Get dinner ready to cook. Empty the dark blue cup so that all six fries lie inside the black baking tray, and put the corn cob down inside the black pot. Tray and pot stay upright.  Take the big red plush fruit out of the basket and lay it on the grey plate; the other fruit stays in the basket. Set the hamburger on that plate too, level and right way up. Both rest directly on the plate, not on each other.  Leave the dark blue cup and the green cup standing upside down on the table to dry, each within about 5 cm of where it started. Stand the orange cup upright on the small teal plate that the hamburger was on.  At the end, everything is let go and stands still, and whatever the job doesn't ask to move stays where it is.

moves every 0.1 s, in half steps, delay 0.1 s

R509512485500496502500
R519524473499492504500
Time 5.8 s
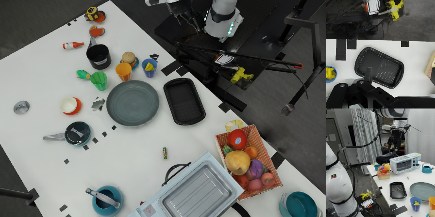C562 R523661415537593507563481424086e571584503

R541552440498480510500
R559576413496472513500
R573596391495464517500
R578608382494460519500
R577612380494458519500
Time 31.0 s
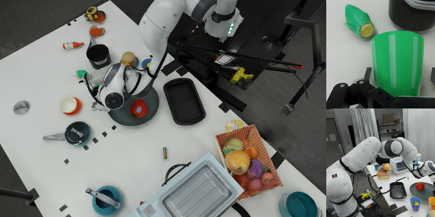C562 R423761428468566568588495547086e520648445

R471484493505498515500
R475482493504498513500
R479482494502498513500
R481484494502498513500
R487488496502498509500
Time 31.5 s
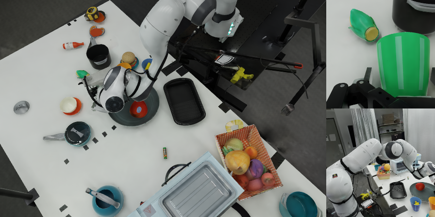C562 R421761428465563569588497547086e520651444

R492494497501498506500
R496498499
hold
hold
hold
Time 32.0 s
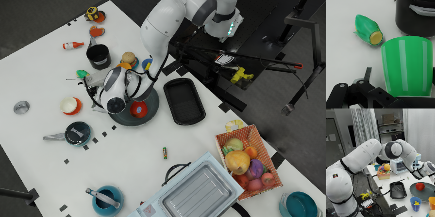C562 R419759427463561570588500547086e521651444

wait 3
R508502503
R513502506
R513502506
R513502506
R511498504500500500460
R509496504500500500460
R508494503500500500460
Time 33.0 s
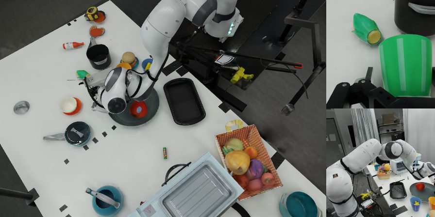C562 R420761428462561570588500547073e521651444

R506492503498500498460
R506494503498500498460
R504494503500500498460
R502498500500500500460
hold
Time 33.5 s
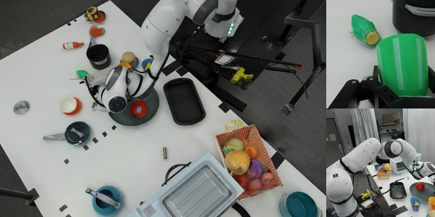C562 R421759429463561569588500547067e521649444

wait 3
R498484500498504500490
R498466500496506497490
R498444500483528493490
R500428502470550486490
R500430502456570484490
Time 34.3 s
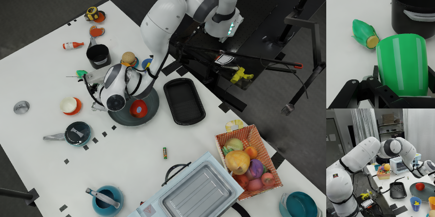C562 R421755428466564569590502543067e521647445

R494442497446576482490
R493458493442580485490
R496472489441582489490
R499482486442582497490
R502484480443582502490
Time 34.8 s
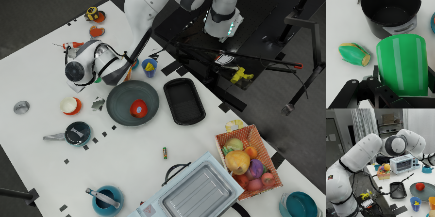C562 R419744430502587550599504490067e513641456

R504482478441584510490
R506480477442584516490
R511478484443586520490
R517476487447586525490
R520476491452586530490
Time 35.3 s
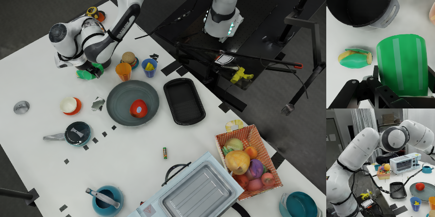C562 R415741428506598517583505445067e510631465

R523476494455586534490
R525478496460586539490
R524478502466584543490
R521482506473584546490
R519486508479582547490
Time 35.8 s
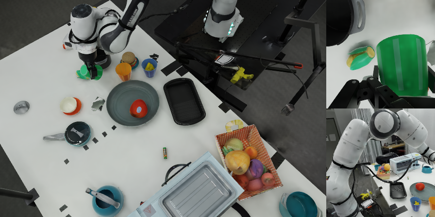C562 R413738426476597494536503407067e521616467

R513490504486576544490
R507494505490570543490
R497500504496566542490
R485506503502564543490
R475518502508562544490
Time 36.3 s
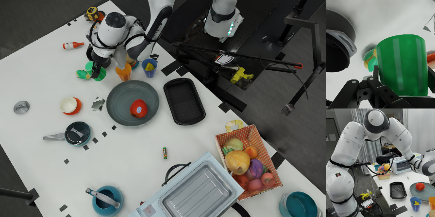C562 R417737427453588504493500400067e534616454

R466524498512560547490
R463536493516556546490
R459548489518552544490
R457536482516534533490
R459524478512518523490
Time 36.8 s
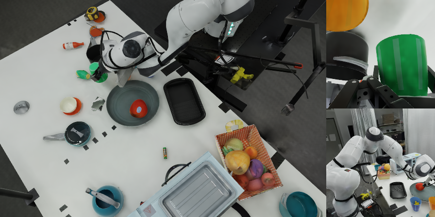C562 R417743430440573531454500411067e551636433

R463512481508508512490
R468502484505504505490
R477496482
R484498479
R488504477
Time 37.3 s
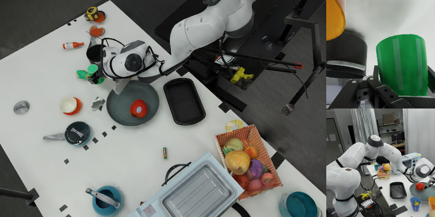C562 R414744430437568537450500413067e554647428

R491506482
R492508490
R494506497
R496502501
hold
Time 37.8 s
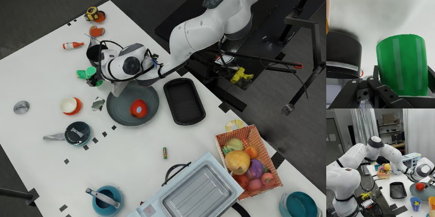C562 R412745428437568537451501413067e554649428

hold
R505500497
R505500497
R505500497
R506500499
R506500499
R506500499
R506500499
R506500499
R504500499
R504500501
R504500501
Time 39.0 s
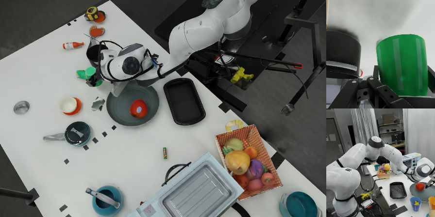C562 R412745427437568536451501413067e553650428

R504500503
R503500505
R501528506501508504490
R501554506504516509490
R497564504506516511490
R490564498506510511490
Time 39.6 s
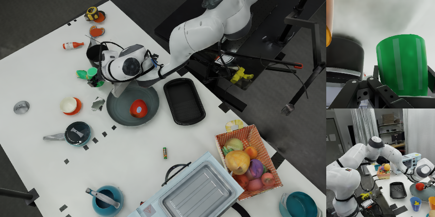C562 R414749429439569539447501415066e553651427

R485550495506506511490
R483538495504504509490
R483526495504504509490
R483522495503502507490
R483516495503502507490
